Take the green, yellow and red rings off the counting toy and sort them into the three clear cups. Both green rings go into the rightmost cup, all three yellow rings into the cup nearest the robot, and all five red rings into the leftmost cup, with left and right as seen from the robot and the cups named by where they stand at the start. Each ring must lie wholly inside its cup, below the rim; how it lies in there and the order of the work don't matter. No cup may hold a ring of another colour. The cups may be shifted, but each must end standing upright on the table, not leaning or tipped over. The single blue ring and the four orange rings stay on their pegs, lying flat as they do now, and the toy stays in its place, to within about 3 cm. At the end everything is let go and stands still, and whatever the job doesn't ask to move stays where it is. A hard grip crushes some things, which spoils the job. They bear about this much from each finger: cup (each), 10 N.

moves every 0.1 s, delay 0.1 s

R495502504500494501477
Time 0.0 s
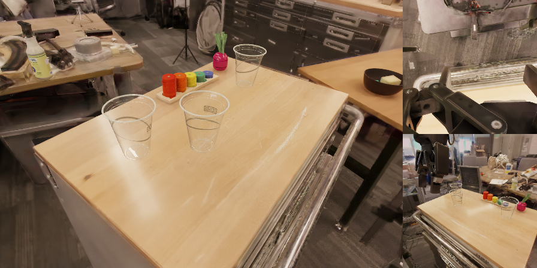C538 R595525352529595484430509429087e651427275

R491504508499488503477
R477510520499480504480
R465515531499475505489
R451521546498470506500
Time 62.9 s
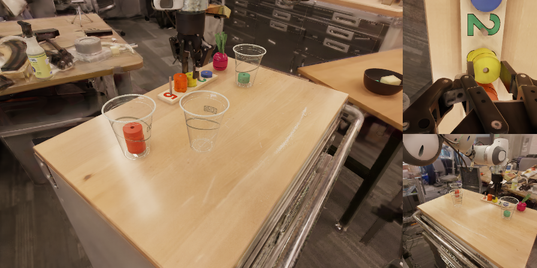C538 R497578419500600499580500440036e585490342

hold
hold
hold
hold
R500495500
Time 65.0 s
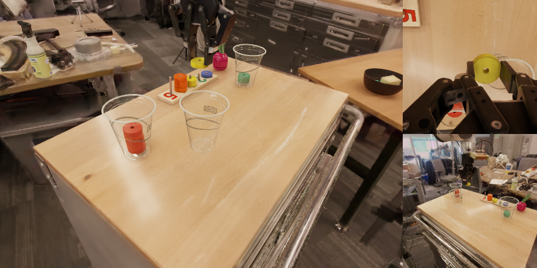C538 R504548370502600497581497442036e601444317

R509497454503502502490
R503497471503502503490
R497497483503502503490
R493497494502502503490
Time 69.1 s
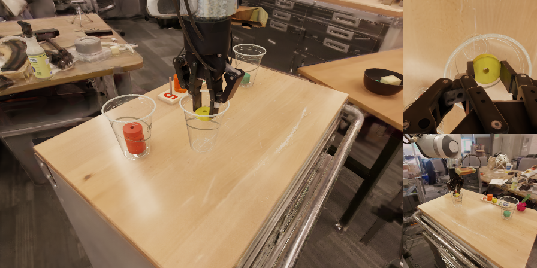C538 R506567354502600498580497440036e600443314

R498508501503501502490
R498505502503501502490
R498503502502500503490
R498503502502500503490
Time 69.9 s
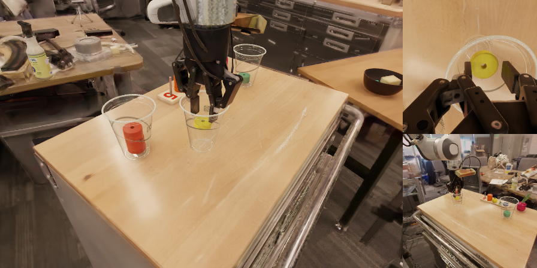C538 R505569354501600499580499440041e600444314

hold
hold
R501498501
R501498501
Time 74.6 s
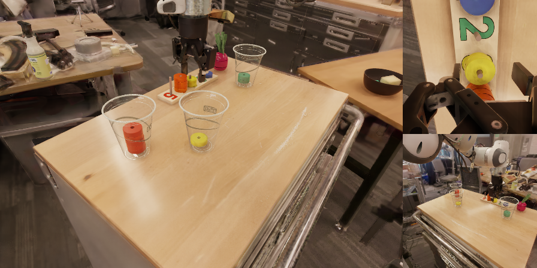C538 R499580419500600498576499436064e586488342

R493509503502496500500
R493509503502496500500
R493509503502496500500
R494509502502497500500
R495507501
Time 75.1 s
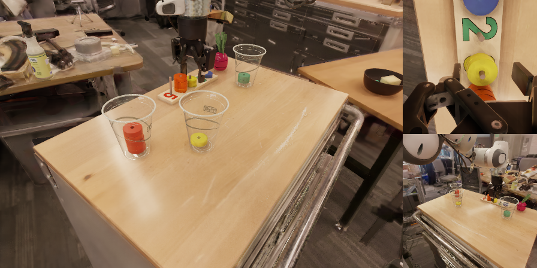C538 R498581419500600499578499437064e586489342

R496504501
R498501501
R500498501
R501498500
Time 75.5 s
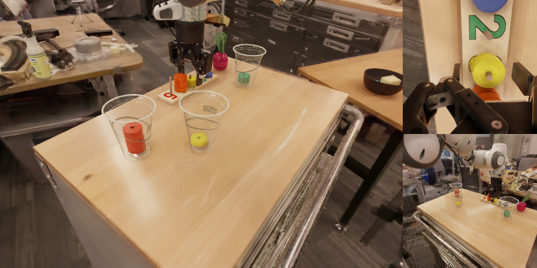C538 R497583419500600501579500438064e584492342

R501498499
R501499498
R501500497
R502500498
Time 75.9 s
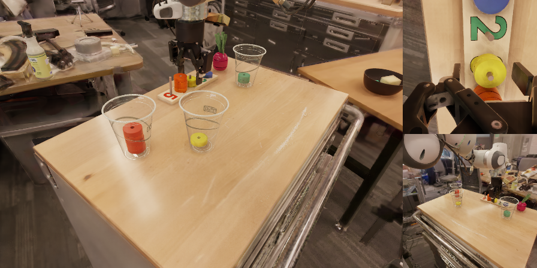C538 R496582420500600501579501438064e584492342

R502500498
R502500498
R502500498
R502500498
R502500498
R502500498
R501499498
R501499498
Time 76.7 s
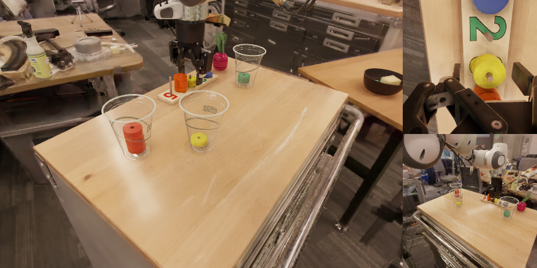C538 R497583420500600500578500438064e585492342

R501498498
R501498498
R500498499
R500497499
R500498499
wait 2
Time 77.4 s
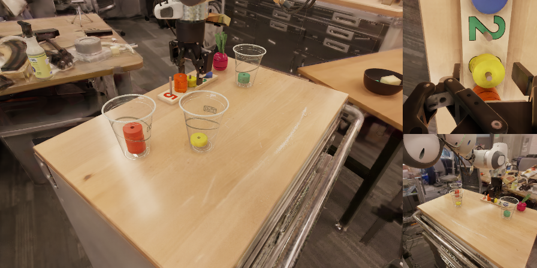C538 R497582420500600500578500438064e585491342

hold
hold
hold
R500500500500500500460
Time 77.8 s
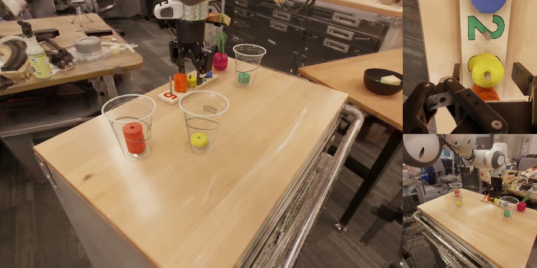C538 R497582419500600500579500438064e585491342

R500500500500500500460
R500500500500500500460
R500500500500500500460
R500500500500500500460
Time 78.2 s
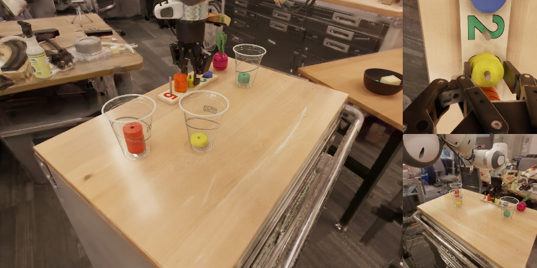C538 R497582419500600500579500438043e585491342

R500500500500500500463
R500500500500500500463
R500500501500500500463
hold
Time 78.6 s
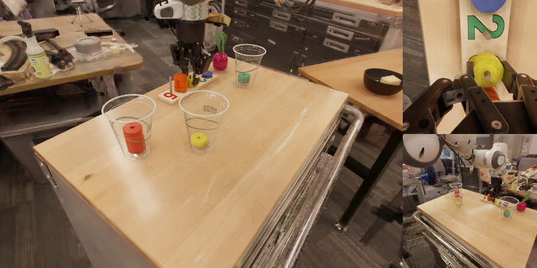C538 R497582419500600500578500438037e585491342

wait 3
R501495500
R501491499
R502483498
R503477497
R503473497
R504471497
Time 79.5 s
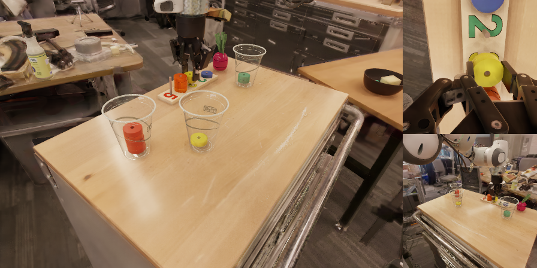C538 R497579420499600500578501438037e585489342

R504467494
R504464492
R505457478
R506452464
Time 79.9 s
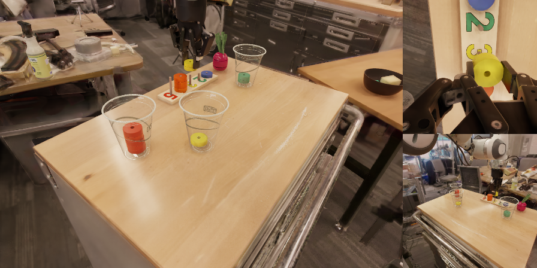C538 R497568419499600501579501438037e587483340

R509453443
R513457426
R517467415
R519477409501503499490
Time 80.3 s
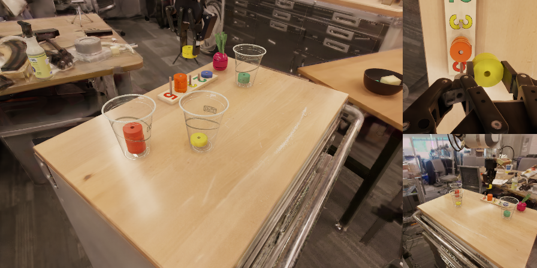C538 R497555405500600498580499440037e591467334

R522487407502503499490
R522493408502504500490
R521497416503504501490
R520498423503504501490
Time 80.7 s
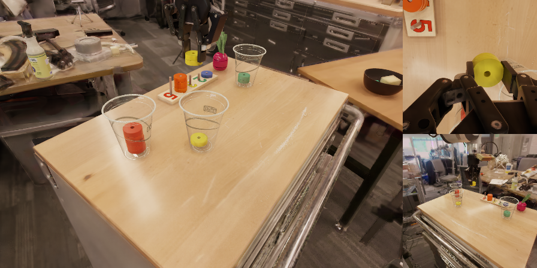C538 R500550377502600497581497441037e598449322

R517499438503504502490
R513499450503504502490
R507498468503504503490
R502498481503504503490
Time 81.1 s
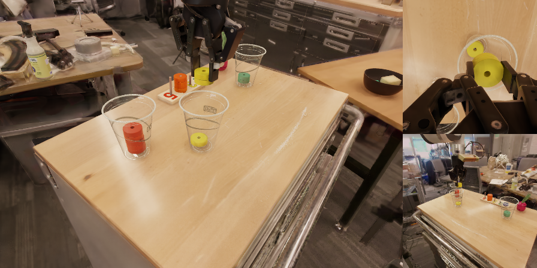C538 R506550357503600498581496441037e604440312

R498498492502504503490
R496498499502504503490
R494499502502504504490
R493499503502504504490
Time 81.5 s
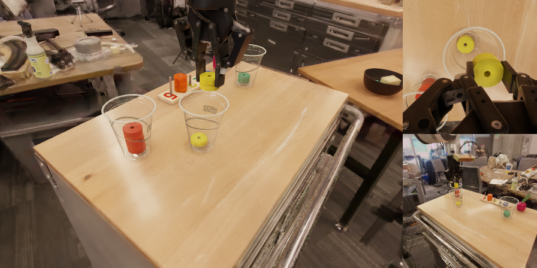C538 R507550354503600499581497441037e606438310

R493498503502504504490
R493498503502504503490
R495498503501503502490
R497498502
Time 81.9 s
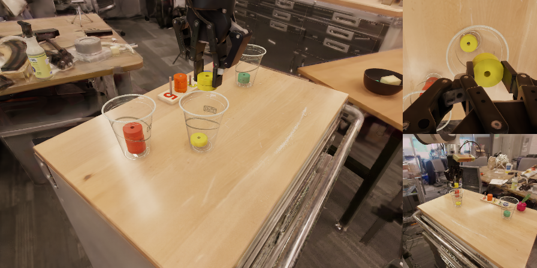C538 R506550354501600499580498439037e606438309

R498499501
hold
hold
hold
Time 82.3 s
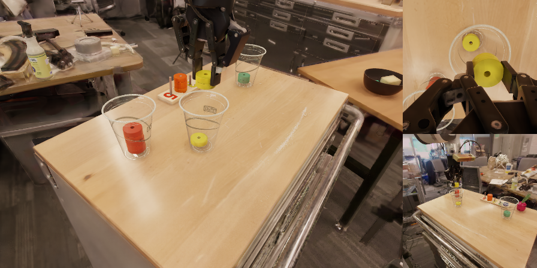C538 R506549354500600500578500438037e606438309

hold
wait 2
R500506500
R499511501
R499525501
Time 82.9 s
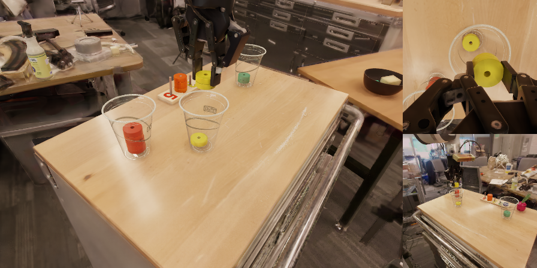C538 R506549354500600500578500438037e606438309

R498538501
R498545501
R497548502
R497542503
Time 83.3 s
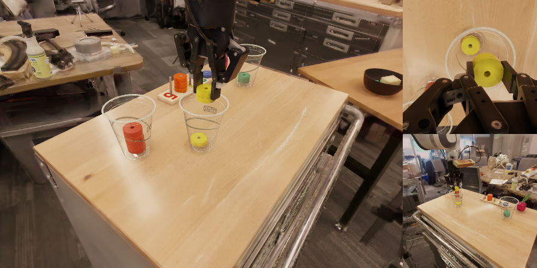C538 R506556354500600499578500438037e605439310

R497535504
R497525504
R497517504
R498511504
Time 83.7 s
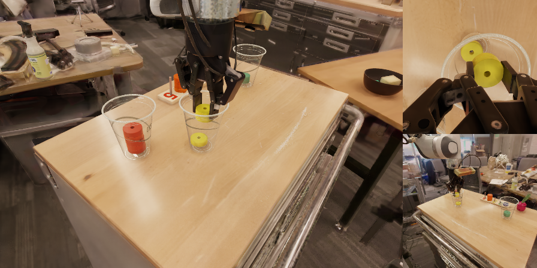C538 R506567353500600498578499437037e601442314

R498507504
R498505504
R498505504
R498505504502499499514
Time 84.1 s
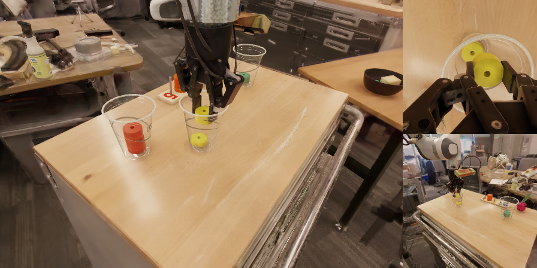C538 R506568353500600498578499437037e601443314

R498505503502499500505
R498504502501499500505
R498503501
hold
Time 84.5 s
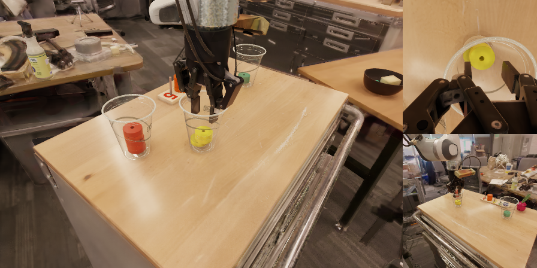C538 R506569354500600500579500438042e600443314

hold
R498499501
R499498501
hold
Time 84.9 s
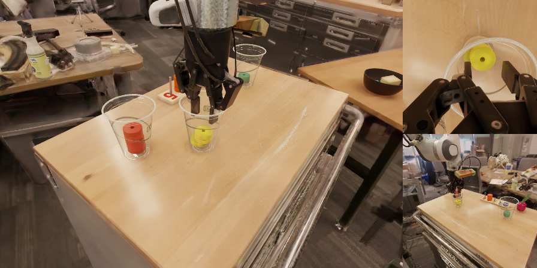C538 R506569354500600500579500438042e600443314

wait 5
R501494499
R501488499
R501470499
R502453498
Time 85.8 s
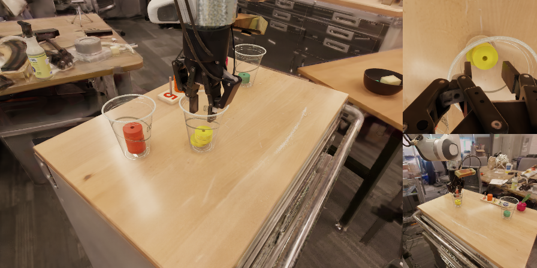C538 R505568355499600501579501438042e600443314

R508431497
R513414495
R525414492
R536420490
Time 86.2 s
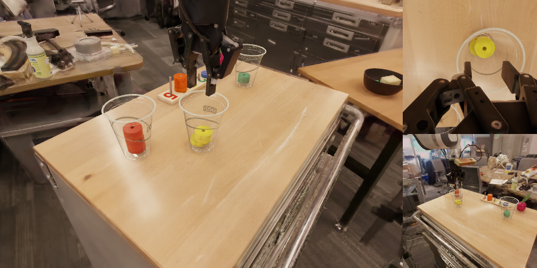C538 R504552356500600502578502437042e605439311

R543440489497499500540
R546457488497498500540
R541475487497498499540
R535485487497498499533
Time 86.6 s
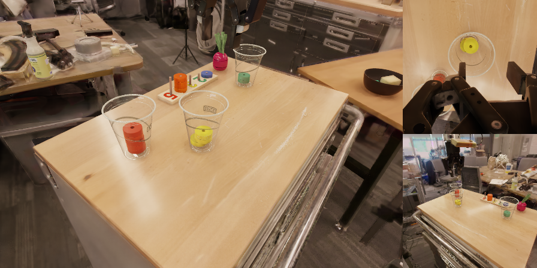C538 R512533357499600502577502437057e614433303

R525493488497498499525
R517496489497498500516
R513498490497498500507
R511498491497498500500
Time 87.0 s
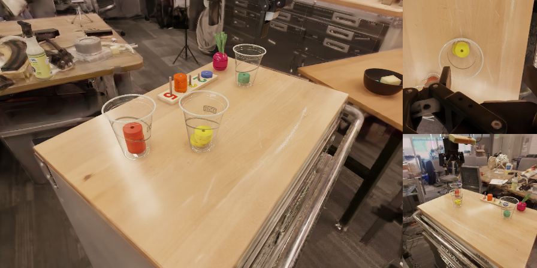C538 R517531356500600502578501437087e618431300

R510497492497498501500
R510497492497498501500
R509496493
R507497495
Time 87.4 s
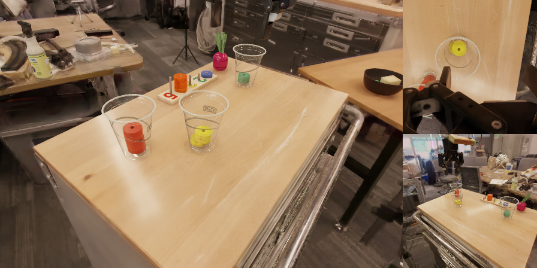C538 R518531355500600500578500438087e619430299

R505498497
R502500499
hold
R499501501
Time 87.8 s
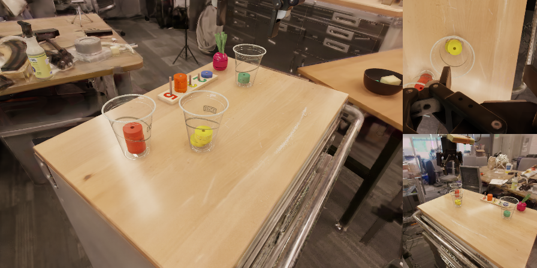C538 R520530353500600500579500438087e620430298

R498501502
R498501502
R498501501
R497501501
R497501501
R497501501
R497501501
R497501501
R497501501
R497500501
R497499501
R498499500
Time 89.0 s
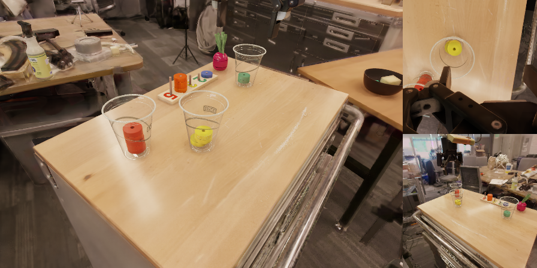C538 R520530354500600500579500438087e620430298

hold
hold
hold
hold
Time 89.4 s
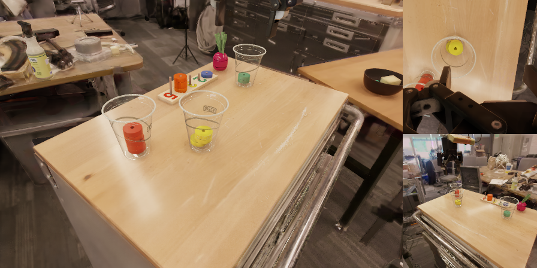C538 R519530354500600500579500438087e620430298

hold
hold
hold
hold
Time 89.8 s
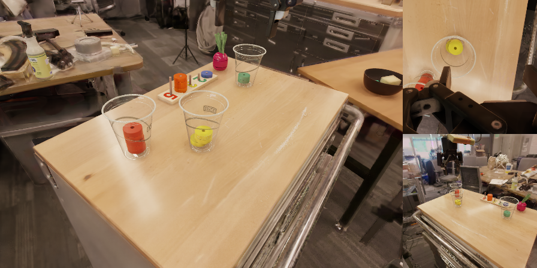C538 R519530354500600500579500438087e620430298

hold
hold
hold
hold
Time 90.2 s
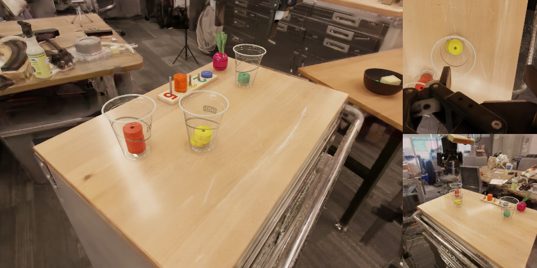C538 R519530354500600500579500438087e620430298

hold
hold
hold
hold
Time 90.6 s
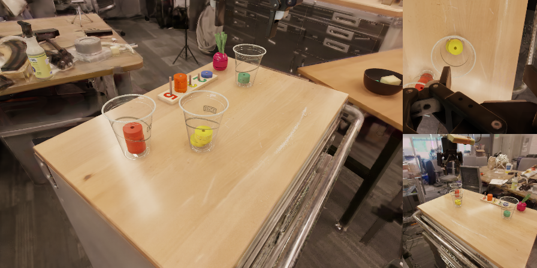C538 R519530354500600500579500438087e620430298

done
